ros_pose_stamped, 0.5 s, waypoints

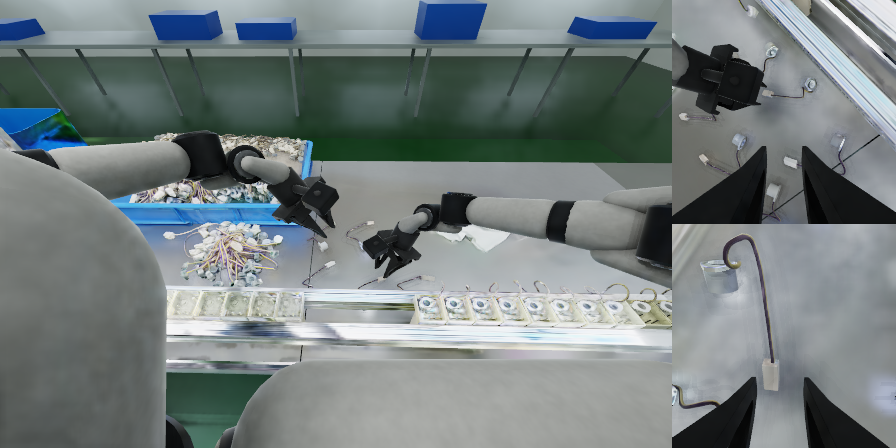R 446 -57 41, -23 36 -90, 85 53 0, 32. L 414 82 228, -13 -58 -81, -73 60 -31, 23. Base. Camera 67 60 594, 70 0 -71, 0 -100 -1
right_pose: {position: {x: 0.4458, y: -0.0567, z: 0.0409}, orientation: {x: -0.471, y: -0.854, z: -0.107, w: 0.192}}
right_gripper: {position: 0.0317}
left_pose: {position: {x: 0.4144, y: 0.0817, z: 0.2276}, orientation: {x: 0.366, y: -0.877, z: 0.253, w: 0.180}}
left_gripper: {position: 0.0233}
base: {forward: 0.0000, left: 0.0000, turn_left: 0.000}

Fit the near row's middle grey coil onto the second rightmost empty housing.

right_pose: {position: {x: 0.4389, y: -0.0581, z: 0.0187}, orientation: {x: -0.469, y: -0.855, z: -0.101, w: 0.197}}
right_gripper: {position: 0.0000}
left_pose: {position: {x: 0.4144, y: 0.0817, z: 0.2277}, orientation: {x: 0.367, y: -0.877, z: 0.253, w: 0.180}}
left_gripper: {position: 0.0236}
